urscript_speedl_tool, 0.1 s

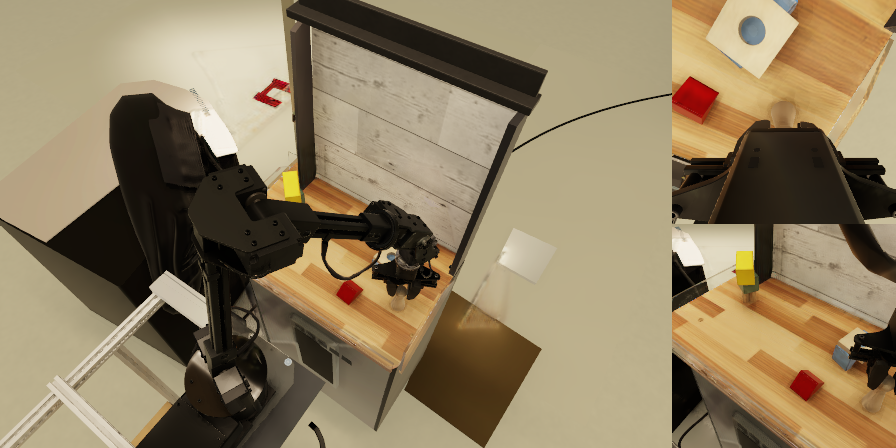R 100 658 332, 0 100 0, 99 0 -16, 18. Camera 717, -1 82 57, 100 1 0

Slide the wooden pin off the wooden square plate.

speedl(in_tool([-0.004, 0.000, 0.002, 0.00, 0.00, 0.00]), a=5)
rq_move(104)
